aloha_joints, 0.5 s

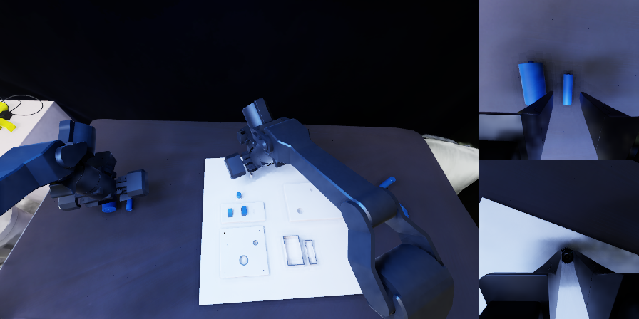R joints 25 139 119 -46 0 0, 516 -13 33, 37 17 -91, 41 -91 0, 12. L joints 13 113 83 -50 0 0, 394 343 47, 17 4 -98, 23 -97 0, 33. Camera 186 22 548, 55 2 -84, 1 -100 -1
[0.230, 1.967, 1.446, -0.875, -0.003, 0.004, 0.39, 0.432, 2.433, 2.082, -0.802, -0.003, 0.006, 0.14]

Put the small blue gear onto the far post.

[0.230, 1.967, 1.446, -0.875, -0.003, 0.004, 0.38, 0.431, 2.429, 2.079, -0.802, -0.004, 0.005, 0.28]
